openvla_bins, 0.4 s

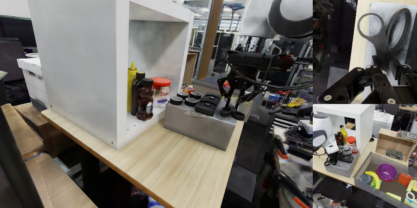R 256 7 516, -11 91 41, -90 -26 34, 23. Camera 313, 10 -91 -40

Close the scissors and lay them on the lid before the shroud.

128 128 128 128 128 128 0
